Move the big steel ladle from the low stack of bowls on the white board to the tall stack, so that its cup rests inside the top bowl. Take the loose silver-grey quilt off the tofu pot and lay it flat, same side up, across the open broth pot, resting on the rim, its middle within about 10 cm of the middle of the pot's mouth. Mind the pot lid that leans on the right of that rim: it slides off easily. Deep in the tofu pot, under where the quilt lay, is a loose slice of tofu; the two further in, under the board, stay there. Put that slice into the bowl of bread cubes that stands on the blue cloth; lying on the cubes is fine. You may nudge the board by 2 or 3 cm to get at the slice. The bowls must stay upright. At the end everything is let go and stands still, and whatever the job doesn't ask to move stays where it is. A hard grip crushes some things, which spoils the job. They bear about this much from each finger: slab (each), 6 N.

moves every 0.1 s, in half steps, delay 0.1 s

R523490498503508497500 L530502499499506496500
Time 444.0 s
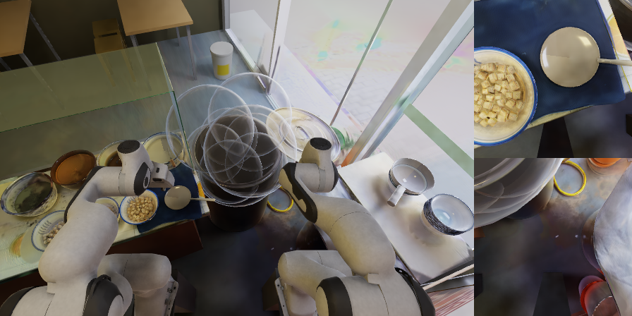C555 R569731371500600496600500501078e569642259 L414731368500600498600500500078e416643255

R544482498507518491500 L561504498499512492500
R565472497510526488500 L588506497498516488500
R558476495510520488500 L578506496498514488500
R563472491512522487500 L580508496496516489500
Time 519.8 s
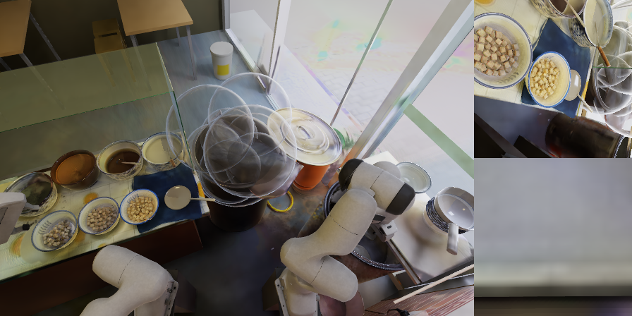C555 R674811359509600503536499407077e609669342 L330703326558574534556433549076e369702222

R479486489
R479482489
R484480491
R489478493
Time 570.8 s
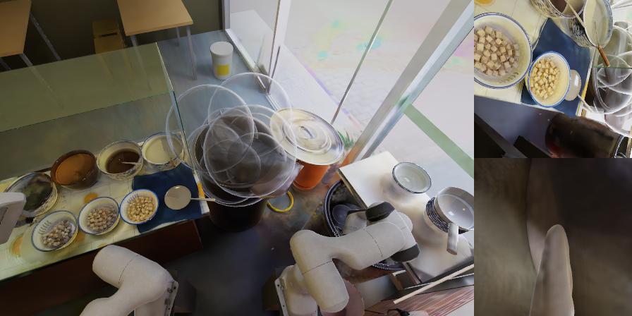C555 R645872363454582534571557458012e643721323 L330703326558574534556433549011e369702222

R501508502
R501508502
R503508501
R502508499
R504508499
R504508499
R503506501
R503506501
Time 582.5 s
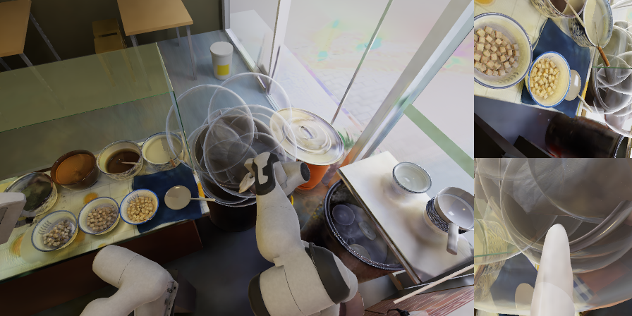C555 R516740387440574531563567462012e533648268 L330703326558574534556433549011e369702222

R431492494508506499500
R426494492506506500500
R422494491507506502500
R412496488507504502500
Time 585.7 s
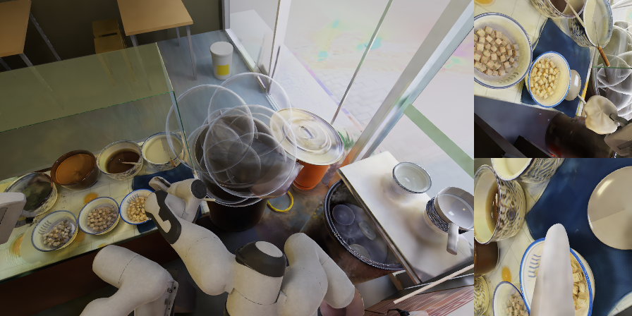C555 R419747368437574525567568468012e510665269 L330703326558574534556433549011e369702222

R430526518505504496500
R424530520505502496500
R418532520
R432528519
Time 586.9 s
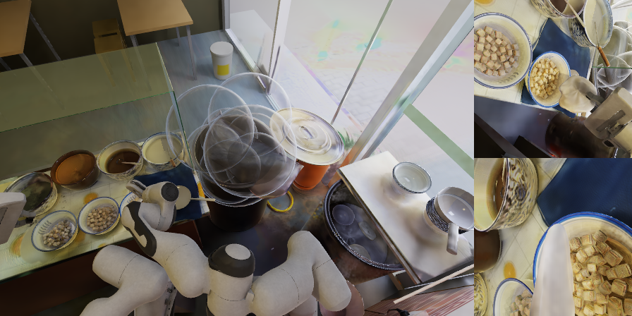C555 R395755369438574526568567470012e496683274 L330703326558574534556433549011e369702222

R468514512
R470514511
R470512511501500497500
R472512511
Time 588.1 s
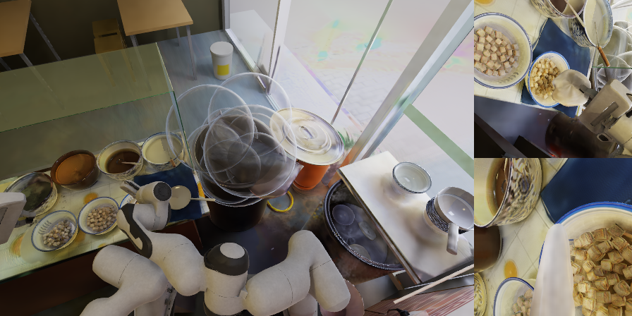C555 R389757371439575525569566470012e494688276 L330703326558574534556433549011e369702222

R497504503
hold
hold
R502496499
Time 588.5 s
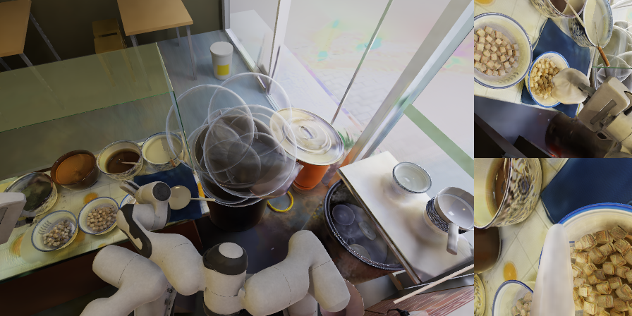C555 R388758371439575526569566470012e493690277 L330703326558574534556433549011e369702222

R502496499
R502496499
R502496499
R502496499
R502496499
R502496499
R494510502
R487524505
R478536510
R480534510e488526524 Le500500500
R476540516
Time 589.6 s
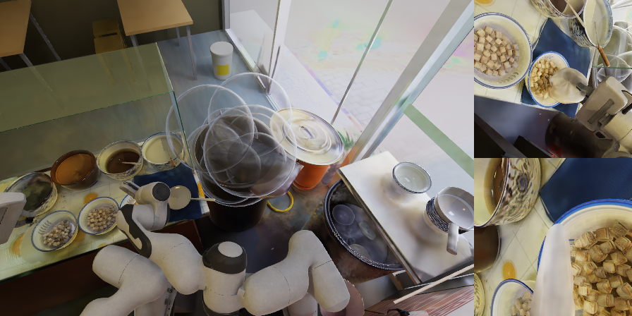C555 R387760371439575525569566470012e492691278 L330703326558574534556433549011e369702222

R481532512
R485524510e493518520 Le500500500
R484524508
R487518505e494510519 Le500500500
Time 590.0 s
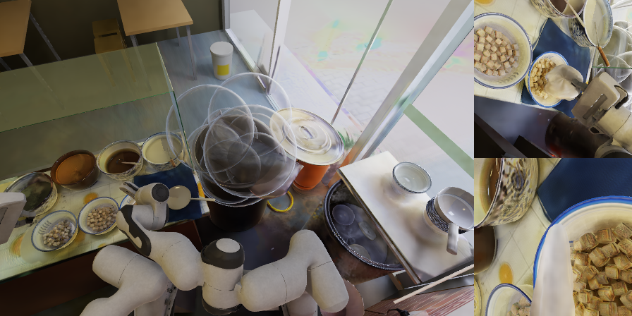C555 R385764372439575526569566470012e491693281 L330703326558574534556433549011e369702222

R485522506
R486524508
R488526507
R490522508e494514517 Le500500500
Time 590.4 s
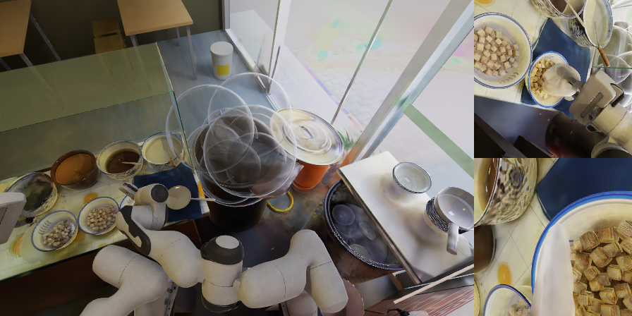C555 R384766373439575525569566470012e491694283 L330703326558574534556433549011e369702222

R491524505
R493522505
R494522502
R495524504
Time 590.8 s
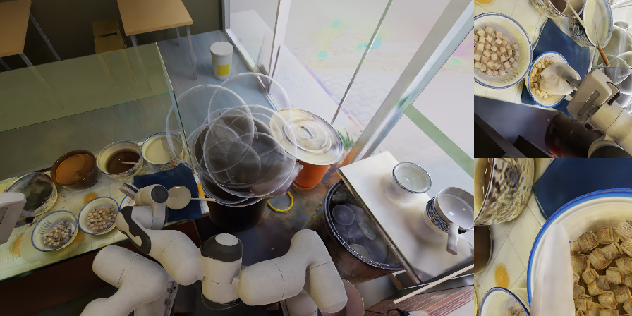C555 R384768373439575525569566469012e490695284 L330703326558574534556433549011e369702222

R495520504e496510512 Le500500500
R495520504
R495516504
R495510504
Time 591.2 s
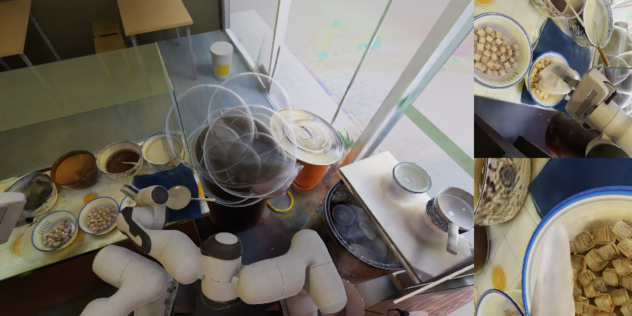C555 R384770373439575526568566469012e490696285 L330703326558574534556433549011e369702222

R494508502
R494508502
R496508501
R499508503
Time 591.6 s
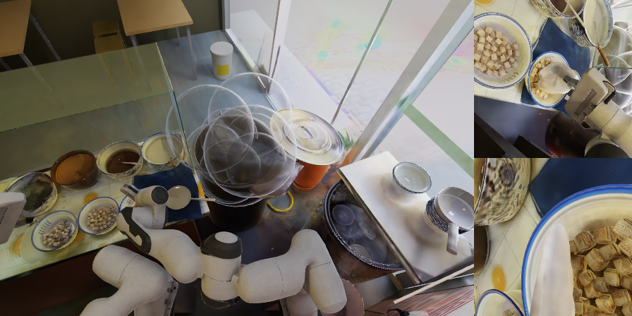C555 R383771373439575526568566469012e490696285 L330703326558574534556433549011e369702222

R499504503
hold
hold
hold
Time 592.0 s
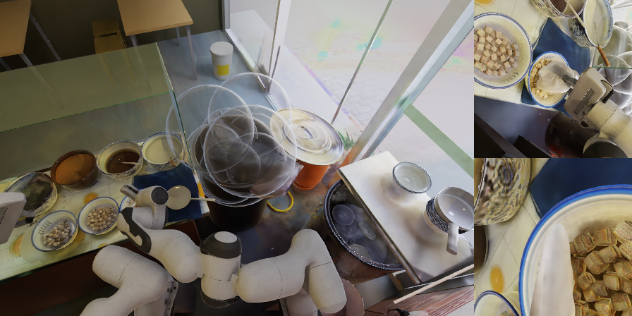C555 R383771374439575526569566470012e490697286 L330703326558574534556433549011e369702222

hold
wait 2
R504500499500500500509 L500500500500500500540
R504502499500500500509 L500500500500500500540
R506502498500500500514 L500500500500500500540
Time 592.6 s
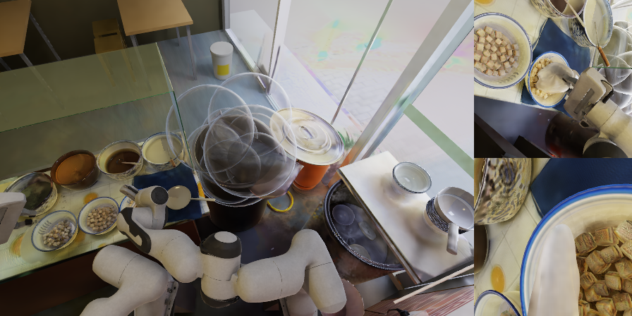C555 R383771374439575526569566471020e490697286 L330703326558574534556433549047e369702222

R507504497498500501510 L500500500500500500530
R507506495498500501515 L500500500500500500519
R509506495498500501510 L500500500500500500505
R512508493498502501517
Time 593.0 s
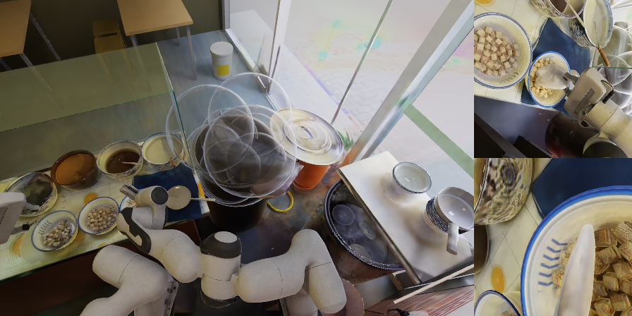C555 R383771374439575526569566471037e490697286 L330703326558574534556433549076e369702222

R514508492498502501512
R518510491498502501519
R520510490498502501513
R524510489496502501519
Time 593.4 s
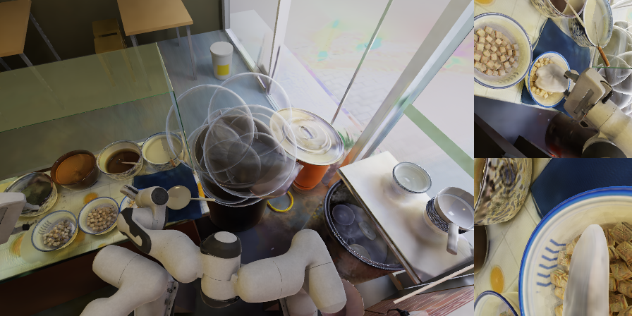C555 R383772374439575527569566471057e490697286 L330703326558574534556433549076e369702222

R523508487496502501512
R526506484495502504513
R527502481495502504507
R532500477495502504505
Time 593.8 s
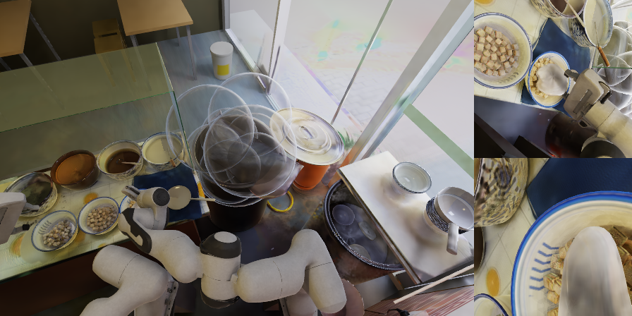C555 R385773374440575527570566472074e490697285 L330703326558574534556433549076e369702222

R535498474
R538494471494500502500
R539492468494500502500
R539488468493502503500
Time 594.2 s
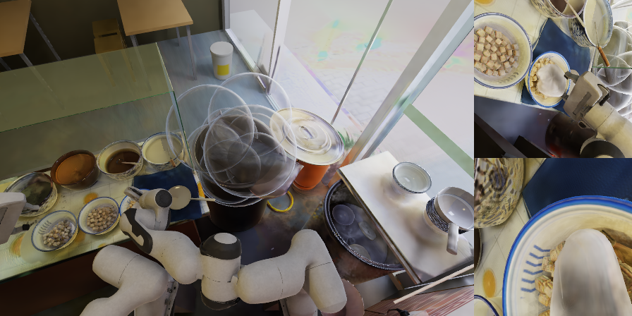C555 R387775373440575528570566473076e490696284 L330703326558574534556433549076e369702222

R542488469493502505500
R544482469493502505500
R544478469493502503500
R545470466493502503500
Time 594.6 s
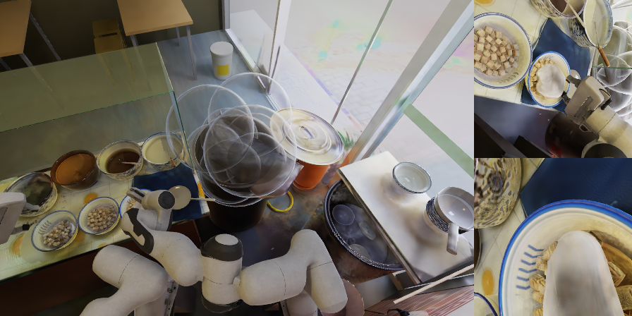C555 R391774372440575529570566473076e491693282 L330703326558574534556433549076e369702222

R545462466491500504500
R552450463493500503500
R559438463493500503500
R568426459493502503500
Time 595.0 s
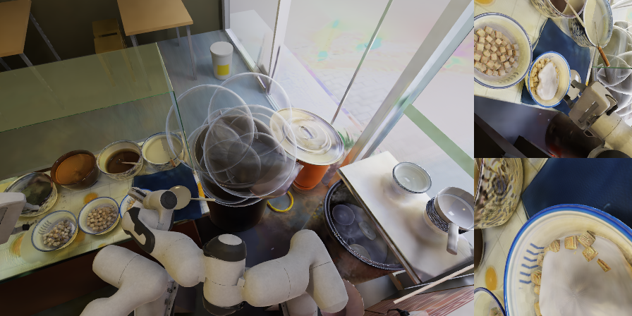C555 R394768370440574529569567473076e494686280 L330703326558574534556433549076e369702222

R575418455492502501500
R569434457492500501500
R573434455491498499500
R577434456490498497500
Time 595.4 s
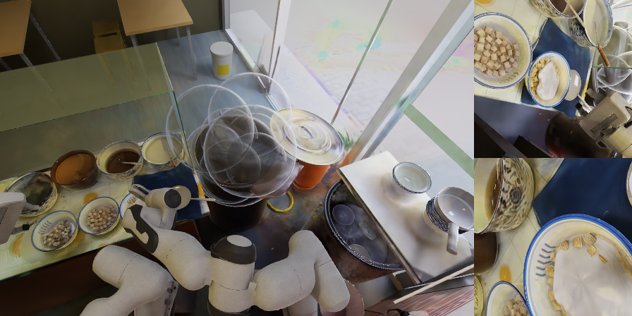C555 R399758368438573529568568472076e499678277 L330703326558574534556433549076e369702222

R571446460492498497500
R572444458490500497500
R570448459490500497500
R568450459490500497500
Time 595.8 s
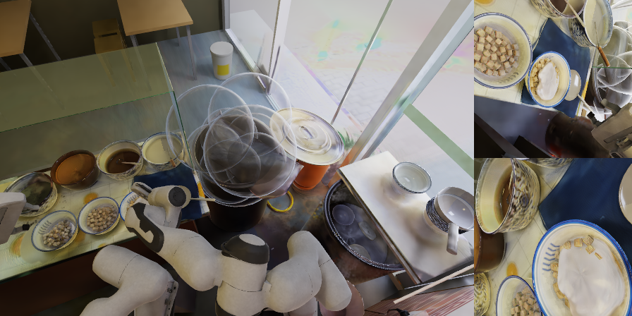C555 R406747365438573530568568474076e506668275 L330703326558574534556433549076e369702222

R557468464489500498500
R553476465489500498500
R550482468489502498500
R547484472489502498500
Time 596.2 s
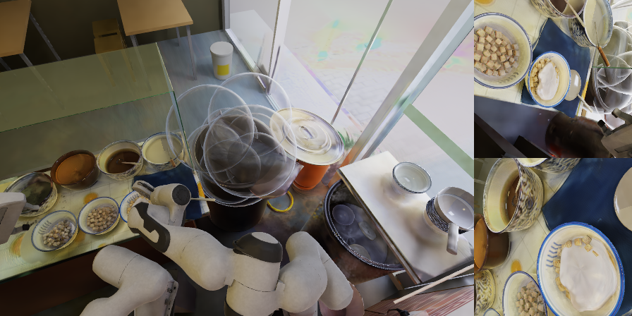C555 R410741363438573529568568474076e512661274 L330703326558574534556433549076e369702222

R544486470489502498500
R541488472489502498500e542466493
R539490473489502498500e540468493
R539492473489502498500
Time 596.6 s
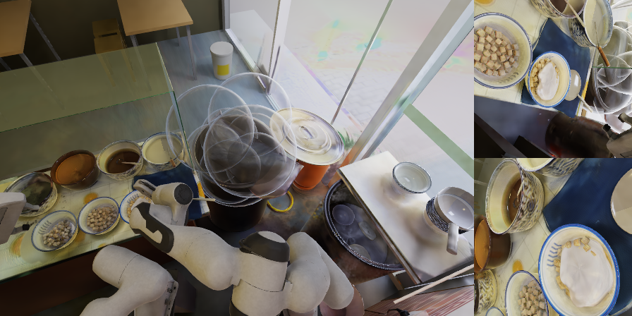C555 R412737362438573530568568474076e515659273 L330703326558574534556433549076e369702222

R536496471489500498500
R537498473489500498500
R533502475489500498500
R530506478489500498500
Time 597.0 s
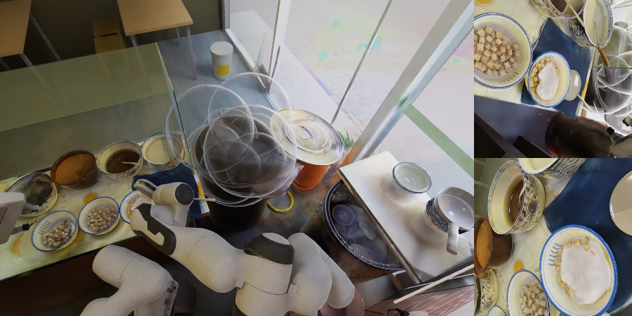C555 R414735361438573530568568474076e517657272 L330703326558574534556433549076e369702222

R528508479489502498500
R526510479489502498500
R526510479489502500500
R526510479489502500500
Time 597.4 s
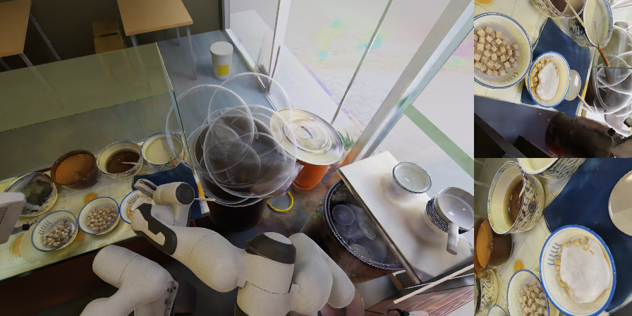C555 R414735361439573529568568473076e518656272 L330703326558574534556433549076e369702222

R523508483491500499500
R517504487494500500500
R509500495
hold
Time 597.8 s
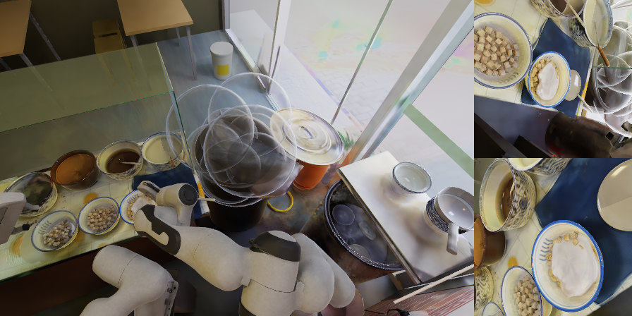C555 R417736358439575527569567470076e520654273 L330703326558574534556433549076e369702222

hold
R497500503
R497502503
R497502503
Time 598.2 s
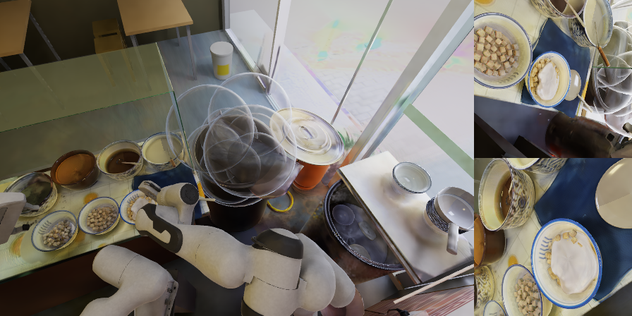C555 R418735358439575526568567470076e521653273 L330703326558574534556433549076e369702222

R497502503
R496502501
R496502501
R496502501
R496502501
R496502501
R496502501
R496502501
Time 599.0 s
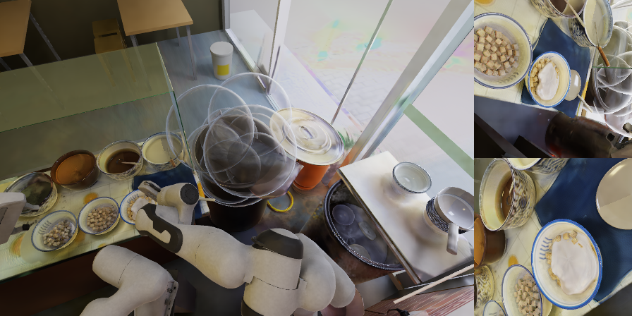C555 R418736358439575526568567470076e521653273 L330703326558574534556433549076e369702222

R496502501
R496502501
R497502503
R497502503
R497502503
R497500503
hold
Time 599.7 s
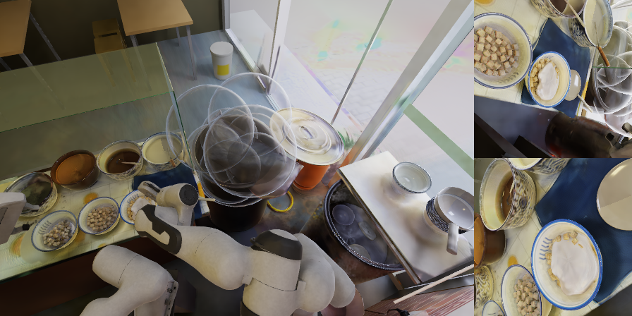C555 R417736358439575526569567471076e521654273 L330703326558574534556433549076e369702222

done
